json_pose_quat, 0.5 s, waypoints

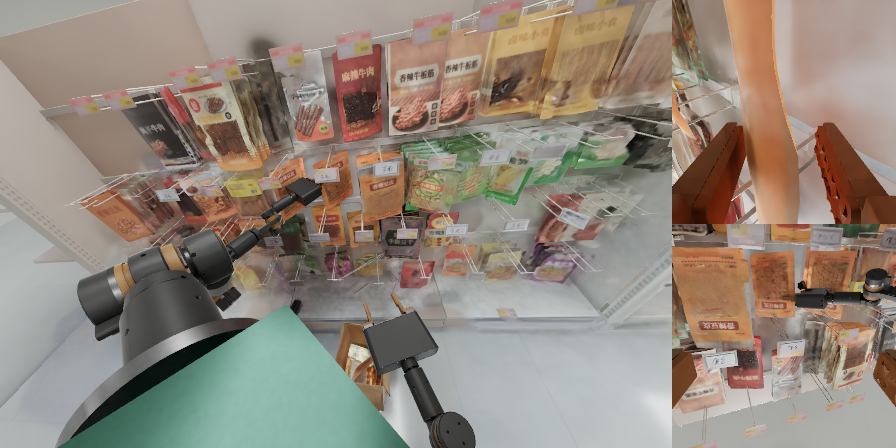R 378 270 799, 45 89 5, -89 46 -1, 72. L 624 778 906, 99 -6 9, 6 100 1, 27. Base. Head 49 43. Camera 126 40 1356, 45 64 -62, 73 -66 -16
{"right": {"position": [0.378, 0.270, 0.799], "rotation": [0.618, -0.362, 0.587, 0.376], "gripper": 0.072}, "left": {"position": [0.624, 0.778, 0.906], "rotation": [0.738, 0.021, 0.674, -0.018], "gripper": 0.027}, "base": [0.000, 0.000, 0.000], "head": [0.851, 0.751]}

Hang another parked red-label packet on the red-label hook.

{"left": {"position": [0.620, 0.798, 0.904], "rotation": [0.737, -0.020, 0.675, 0.023], "gripper": 0.033}, "head": [0.849, 0.752]}
